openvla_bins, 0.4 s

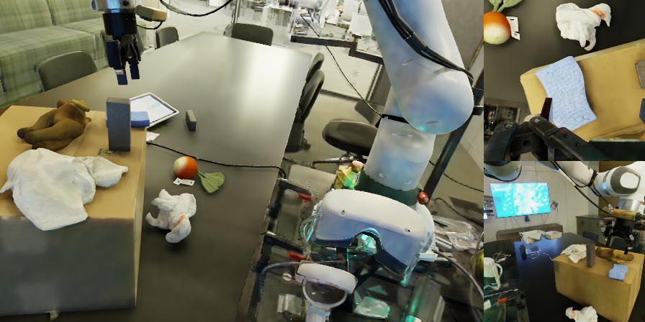R -289 -203 852, 4 92 38, -4 38 -92, 85. Camera 690, 16 -85 -51

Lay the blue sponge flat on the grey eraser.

111 149 151 151 78 132 254
